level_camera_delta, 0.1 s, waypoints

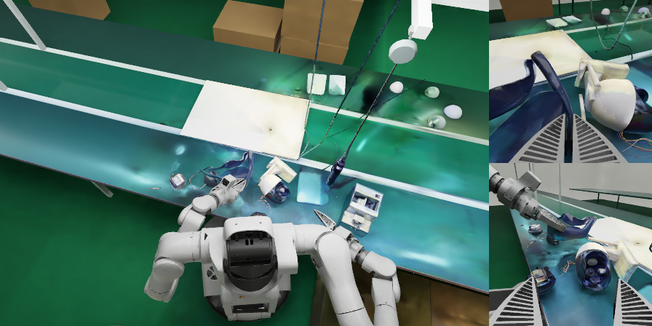R 265 1167 373, -66 37 65, 70 0 71, 104. L -18 1208 582, 49 59 64, 79 0 -61, 7. Camera 1368, -1 87 49, 100 1 0

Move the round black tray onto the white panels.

R500500499500500500501 L505501521500504500493
